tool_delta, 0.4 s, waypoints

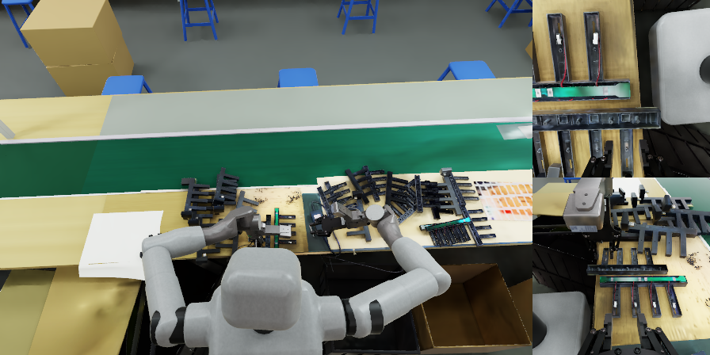R 171 1212 546, -89 45 0, 2 3 100, 28. L -47 1295 503, 14 99 0, -3 0 -100, 30. Camera 1333, -2 83 55, 100 2 0

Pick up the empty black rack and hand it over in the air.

R500500500500500500501 L495501523500500500498
